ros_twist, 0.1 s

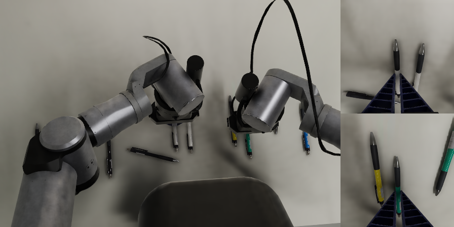R 304 -206 15, 0 0 -100, 0 -100 0, 11. L 341 -11 17, -7 0 -100, 0 -100 0, 10. Camera 130 16 1138, 21 -2 -98, -8 -100 0

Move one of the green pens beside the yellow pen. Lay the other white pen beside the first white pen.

right_twist: {linear: {x: 0.000, y: 0.000, z: 0.000}, angular: {x: 0.03, y: -0.01, z: 0.00}}
right_gripper: {position: 0.022}
left_twist: {linear: {x: 0.000, y: 0.000, z: 0.000}, angular: {x: 0.00, y: 0.00, z: 0.00}}
left_gripper: {position: 0.022}
